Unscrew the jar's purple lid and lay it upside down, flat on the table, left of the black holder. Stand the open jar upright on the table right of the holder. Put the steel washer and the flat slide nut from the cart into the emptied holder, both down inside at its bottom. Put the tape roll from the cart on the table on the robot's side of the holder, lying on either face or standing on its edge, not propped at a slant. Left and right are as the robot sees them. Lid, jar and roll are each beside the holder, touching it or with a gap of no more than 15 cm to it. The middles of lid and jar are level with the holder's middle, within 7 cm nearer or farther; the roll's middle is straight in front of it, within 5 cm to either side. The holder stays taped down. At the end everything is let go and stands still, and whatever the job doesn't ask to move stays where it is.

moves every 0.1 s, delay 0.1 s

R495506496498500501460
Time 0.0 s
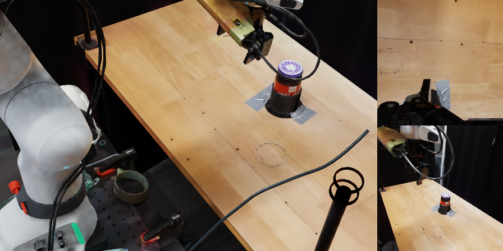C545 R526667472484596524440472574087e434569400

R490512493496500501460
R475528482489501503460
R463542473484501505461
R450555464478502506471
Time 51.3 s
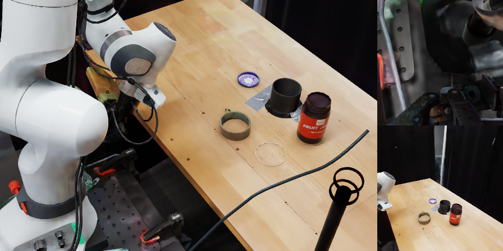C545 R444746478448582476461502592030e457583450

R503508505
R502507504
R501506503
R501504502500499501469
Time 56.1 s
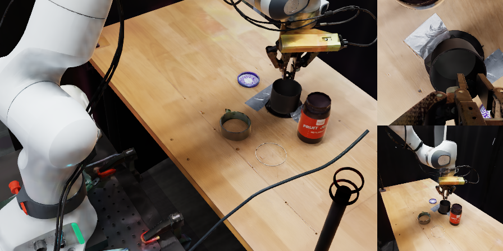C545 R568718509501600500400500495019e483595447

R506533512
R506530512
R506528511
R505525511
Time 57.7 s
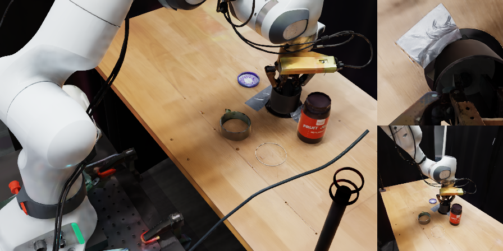C545 R570735513500600500400500494027e490606452

hold
hold
hold
hold
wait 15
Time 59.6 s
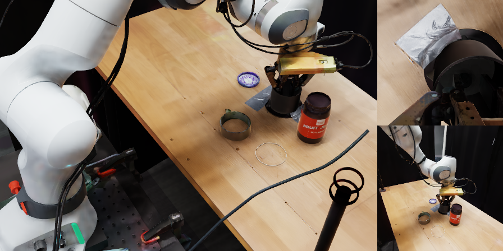C545 R570735513500600500400500494027e489606452

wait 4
R500493501
R501486501
R500467500
R499451499
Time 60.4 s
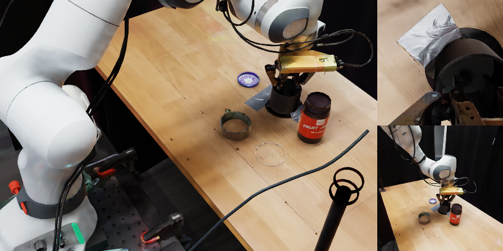C545 R570733513501600500400501494027e489605451

R487444493497503502500
R476442486494505504500
R458458476489510505500
R444473469485514505500
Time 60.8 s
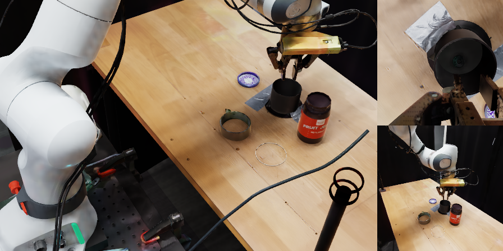C545 R569719513499600501400500496027e484598448

R425488460480519505500
R412496453476523506500
R404497447474526506500
R402494444473527506500
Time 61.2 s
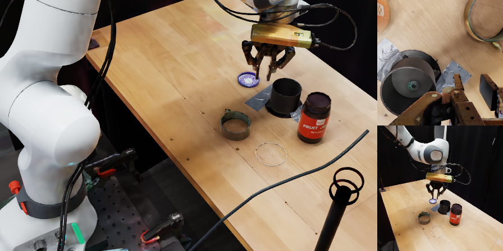C545 R547715505490599486401492514027e475589445

R403492442473527505500
R405490442473527504500
R407490442473526504500
R408490443473526504500
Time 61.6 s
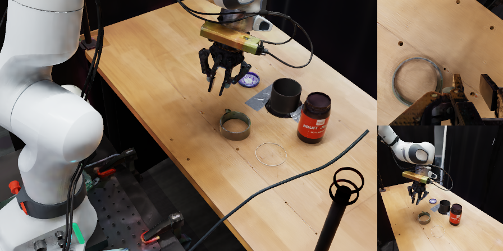C545 R516716491474591467409489541027e467583442

R410496445475523504500
R411502448478520504500
R415511449481514505500
R419518450483509505500
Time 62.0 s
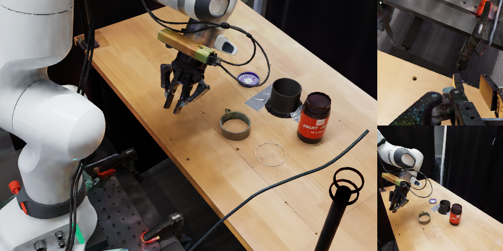C545 R489717475460580454420495560027e461579439

R427522452486505505500
R434525456489504503500
R447523465492503500500
R457521471495502498500
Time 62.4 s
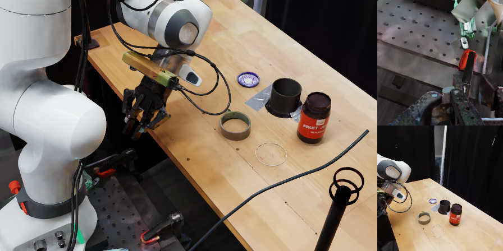C545 R465725460452569446423496564027e459578439

R472515482497502497500
R482510489498502497500
R492505498498502496500
R499501503499502496500
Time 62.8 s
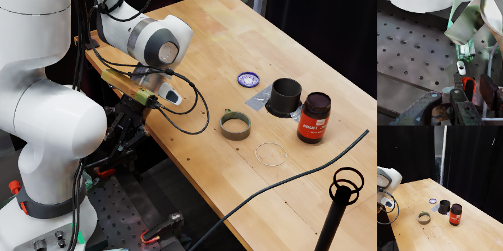C545 R455730452451567445423497564027e458578440

R502499506499502496500
R503499507499502496500
R503498507499502497500
R503498507499502497500
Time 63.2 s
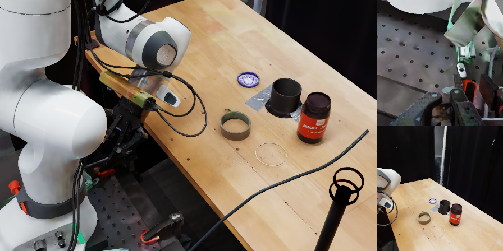C545 R454730452451567445424497564027e457578440

R502498506499501497500
R502498506
R502498505
R502499503
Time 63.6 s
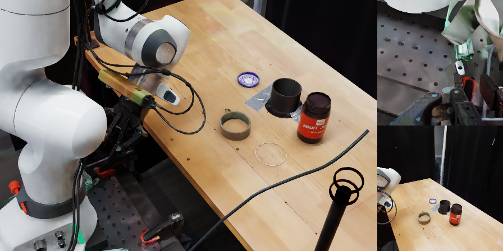C545 R454730453452568445425499566027e457578440

R502500501
R502500499
R501500498
R501500498
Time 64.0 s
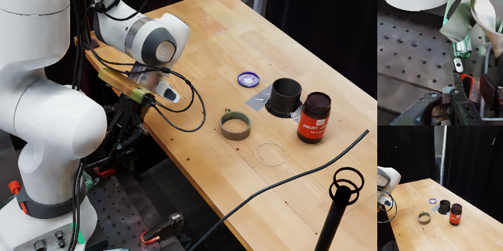C545 R454730454452569446425500566027e457578439

R501500498
R501500498
R501500498
R501500498
R501500498
R501500498
R501500498
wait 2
